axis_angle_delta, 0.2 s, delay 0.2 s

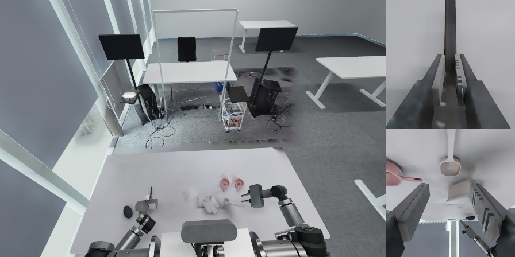R 381 -338 121, 15 66 -74, -98 21 -1, 33. L 441 369 56, 66 4 -75, 6 -100 0, 9. Camera -61 43 1345, 70 -3 -72, -5 -100 -1

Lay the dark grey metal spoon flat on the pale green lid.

right position: -0.1 -0.2 -0.3; rotation: -0.76 0.60 -0.24 0.3; gripper: 3.2
left position: 0.3 -1.8 0.5; rotation: -0.25 0.20 -0.95 2.2; gripper: 0.0
